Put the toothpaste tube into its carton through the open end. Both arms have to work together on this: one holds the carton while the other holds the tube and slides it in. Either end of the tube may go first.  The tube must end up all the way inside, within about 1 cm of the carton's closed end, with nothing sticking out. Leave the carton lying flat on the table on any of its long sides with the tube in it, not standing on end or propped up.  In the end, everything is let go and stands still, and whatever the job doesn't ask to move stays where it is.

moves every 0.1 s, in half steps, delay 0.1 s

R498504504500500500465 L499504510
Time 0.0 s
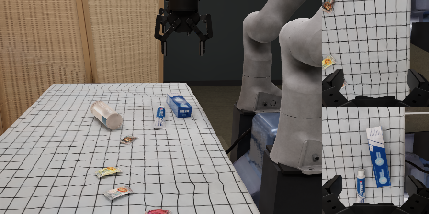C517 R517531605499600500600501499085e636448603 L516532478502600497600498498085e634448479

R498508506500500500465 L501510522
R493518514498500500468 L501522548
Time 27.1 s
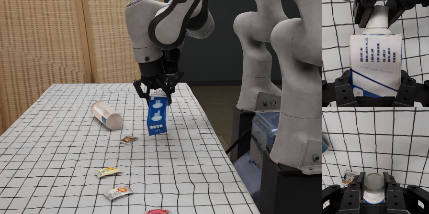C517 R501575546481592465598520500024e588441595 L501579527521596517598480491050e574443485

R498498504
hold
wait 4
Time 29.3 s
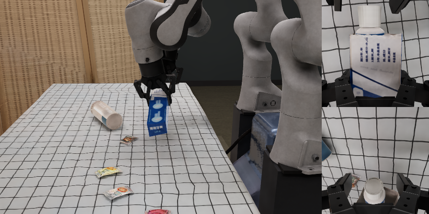C517 R500574551483591461598518499060e588440598 L501579528521596521598481490050e574443485

R518490575477500485500 L501460488533498512490
R520492573477498485500 L503456486533498512490
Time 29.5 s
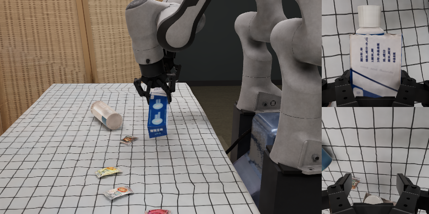C517 R499574559487588455599513497060e589440601 L501577528519594530598484490050e577442485

R524496571475496483500 L505452490537498512490
R523498557481496485500 L506458496533498510490
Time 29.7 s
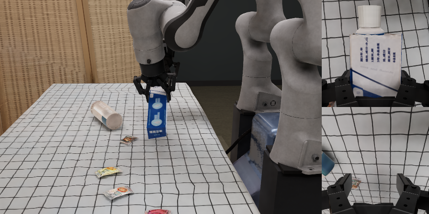C517 R500573564490586450599510496060e590440603 L500575527516592537599487490050e580442485

R518500563481496485500 L506454494539496510490
R514498563483496485500 L506450494545496511490
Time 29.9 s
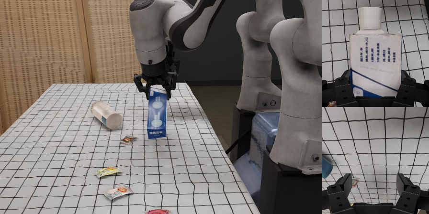C517 R501572570492583444600506496060e590440605 L500573527513589544599490490050e582441486

R511500551487496487500 L506454494545496511490
R508506543493496490500 L504462494541494512490
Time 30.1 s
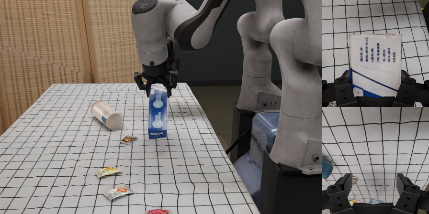C517 R502571574494580440600504495060e590440606 L501571526511584553599493491050e584441485

R507510524498494492500 L502480502523494513490
R508514508500494492500 L502496508509494515490
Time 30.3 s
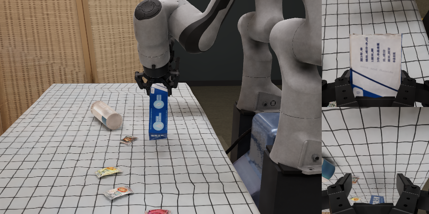C517 R502570578495578438600503495060e590440607 L501569525508580560600495493050e585441485

R508516500502494492500 L503518514491496514490
R508516500502494494500 L501536518475498513490
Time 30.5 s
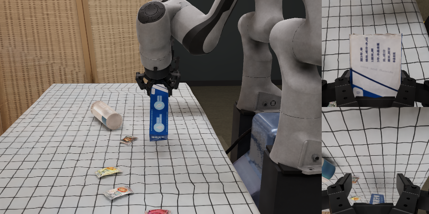C517 R502570579495578438600502495060e590440607 L501570525506579561600497494050e585441485

R508518500502494494500 L503554522463500510490
R508516500502494494500 L503566524456500505490
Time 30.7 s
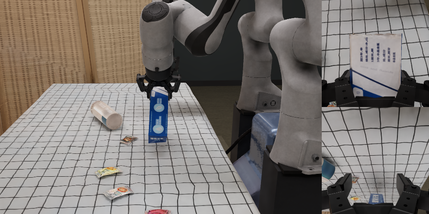C517 R502570579495578438600502496060e590440607 L501573525503583555600500494050e585441486

R506514500502496494500 L501576520452500503490
R504510500 L497584518452498501490
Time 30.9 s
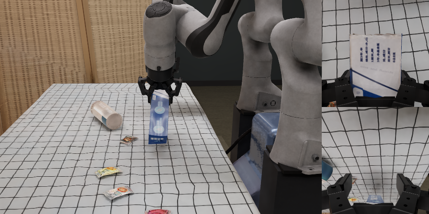C517 R502571579497578438600501497060e589440607 L501578526502590544600501494050e584441487

R500506500 L497588516454498501490
L495584514460498500490
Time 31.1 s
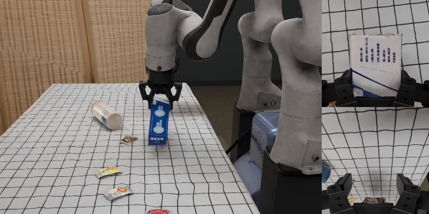C517 R503572579499579438600500498060e588440607 L501583526501595530600501493050e579442487

L497572514470496500490
L495562510478496501490
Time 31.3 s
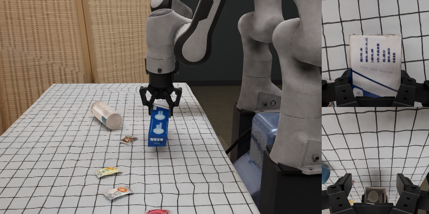C517 R503573579499579439600500498060e587440606 L502589527501598518600500492050e573443486

R502496498 L492550508482496499490
L488540507486496499490
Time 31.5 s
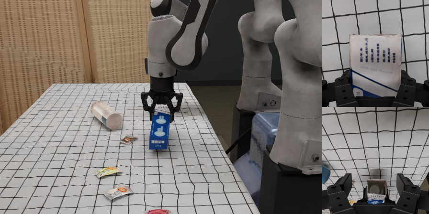C517 R502573579499579439600500498060e587440606 L503594527501599511600500493050e568445486

L485532509488496499490
L485528509490496501490
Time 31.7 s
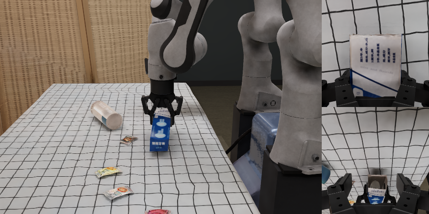C517 R502573579499579439600500498060e587440606 L503597527501600507600499493050e565446486

L488520507494496502490
L488520505494496500490
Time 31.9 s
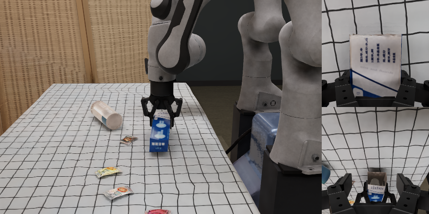C517 R502573579499579439600500498060e587440606 L503598527501600504600500493050e563447487

L488520503494498500490
L488522503494498500490
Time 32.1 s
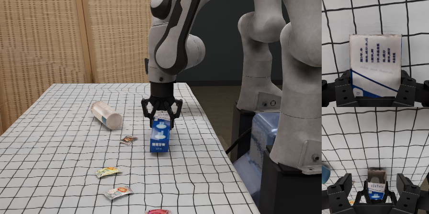C517 R502573579499579439600499498060e587440606 L503599527500600503600500493050e562448488

L488520503
L490514503
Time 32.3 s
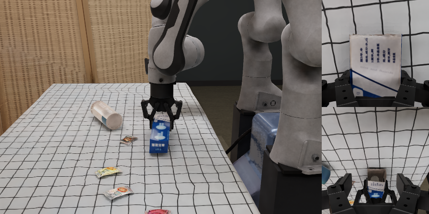C517 R502573579499579439600499498060e587440606 L502601527500600501600500493050e561449488

L490510503
L488506501
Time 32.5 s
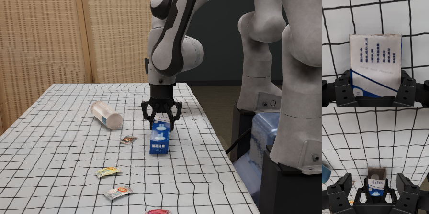C517 R502572579499579439600499498060e587440606 L502602527501600501600499493050e560449489

L488504501
L488504501
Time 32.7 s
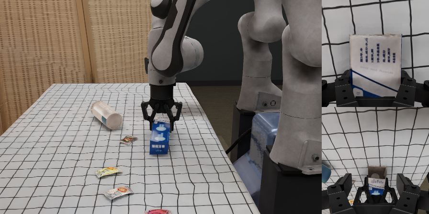C517 R502572579499579439600500498060e588440607 L502602527501600501600499494050e560449489

L492504504
L496504502
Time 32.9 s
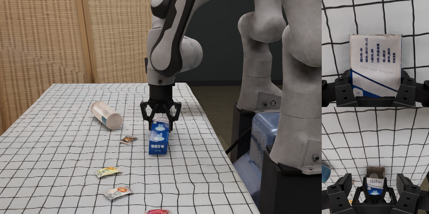C517 R503572579499579438600500498060e588440607 L501602527500600501600500494050e560449489

hold
hold
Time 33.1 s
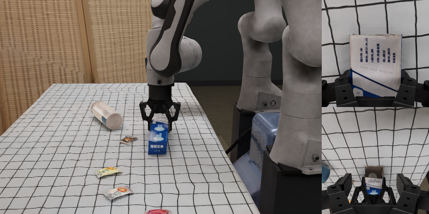C517 R503572578499579438600499498060e588440607 L501602527500600501600500495050e559450489

hold
hold
L502502500498500500535
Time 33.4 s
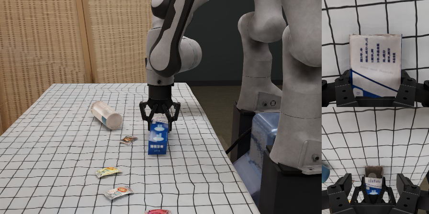C517 R503572578499579438600499498060e588440607 L501602527500600501600500495050e559450489

L502500500498500500535
L500500500498500500535
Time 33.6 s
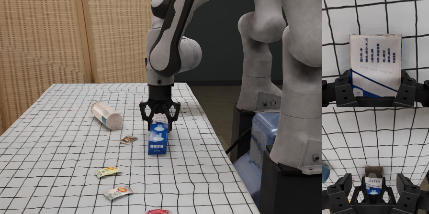C517 R503572578499579438600499498060e588440607 L501602527500600500600500494054e559450489

L500498500500500500527
L500486498500500500519
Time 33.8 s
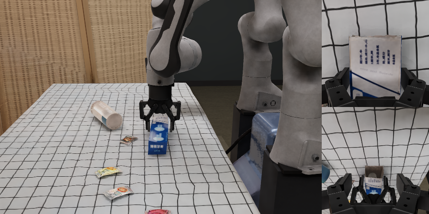C517 R503572578499579438600499498060e588440607 L501602528500600500600500494071e559450489

L500474496500500500510
L502442496
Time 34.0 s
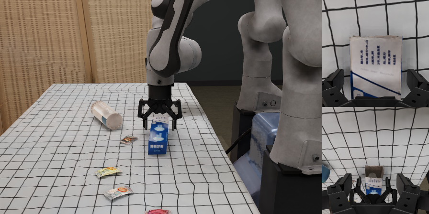C517 R503572578499579438600499498060e588440607 L501602528500600500600500494084e559450489

L504410496
L506374494
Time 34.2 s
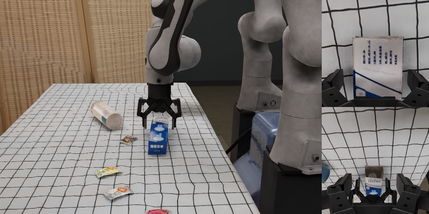C517 R503572578499579438600499498060e588440607 L500600528500600500600500495085e561449489

L507350490
L511342487
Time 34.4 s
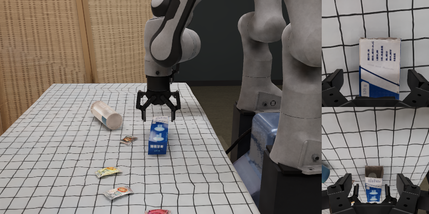C517 R503572578499579438600499498060e588440607 L499593529501600501600499495085e567446489

L515346485
L517392485
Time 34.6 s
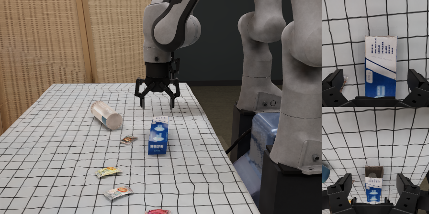C517 R503572578499579438600499498060e588440607 L499582529500600500600500495085e577443488

L519436487
L521474491
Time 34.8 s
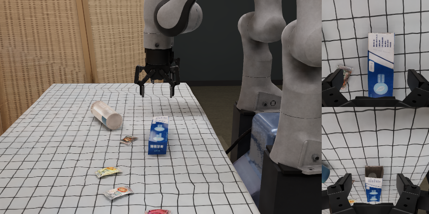C517 R503572578499579438600499498060e588440607 L498573528499600499600501495085e585441488

L520496493
L520502495
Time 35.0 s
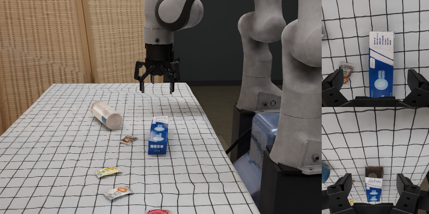C517 R503572579499579438600499498060e588440607 L498571528498600499600502495085e587441487

L520502495
L516500493
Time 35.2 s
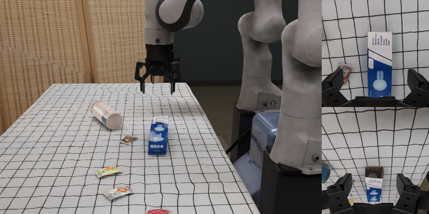C517 R503572579499579439600500498060e588440607 L499571528500600500600500495085e587441487

L510498493
L504494494
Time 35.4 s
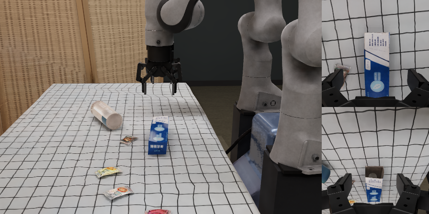C517 R503572579499579439600500498060e588440607 L501572528501600500600499494085e587441488

L502494496
L500494498
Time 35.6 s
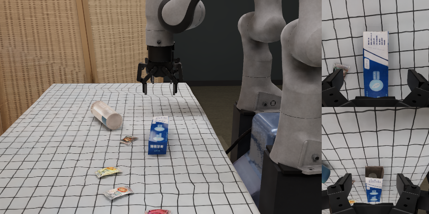C517 R503572579499579439600500498060e588440607 L501571528501600500600499494085e588440488

hold
hold
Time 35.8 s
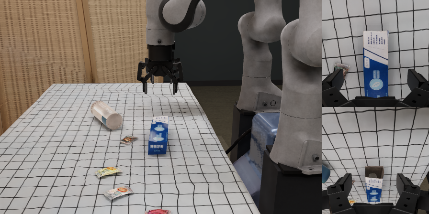C517 R503572579499579439600500498060e588440607 L501571527500600500600500494085e589440488

hold
hold
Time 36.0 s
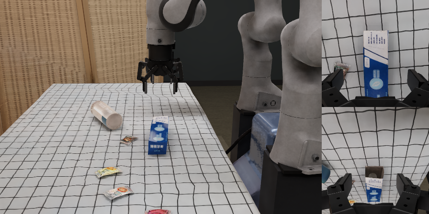C517 R503572579499579439600500498060e588440607 L501571527500600500600500494085e589440487

hold
hold
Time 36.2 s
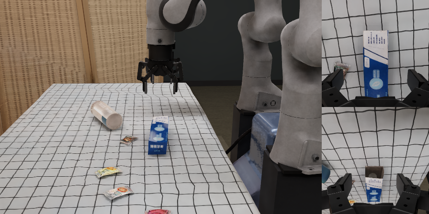C517 R503572579499579439600500498060e588440607 L501571527500600500600500494085e589440487

hold
hold
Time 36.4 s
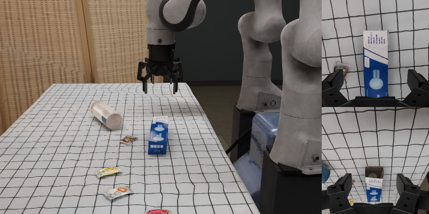C517 R503572579499579439600500498060e588440607 L501571527500600500600500494085e589440487

hold
hold
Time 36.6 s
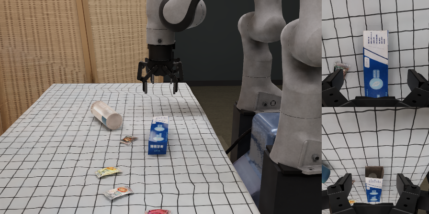C517 R503572579499579439600500498060e588440607 L501571527500600500600500494085e589440487

hold
hold
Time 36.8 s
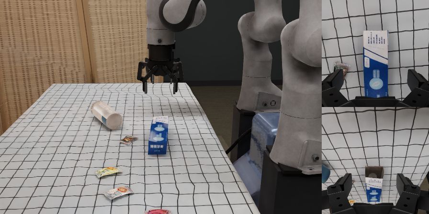C517 R503572579499579439600500498060e588440607 L501571527500600500600500494085e589440487

hold
hold
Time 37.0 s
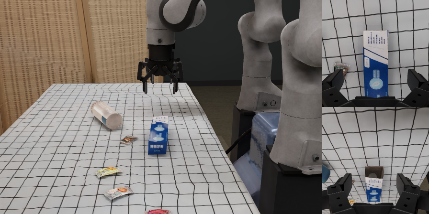C517 R503572579499579439600500498060e588440607 L501571527500600500600500494085e589440487

done
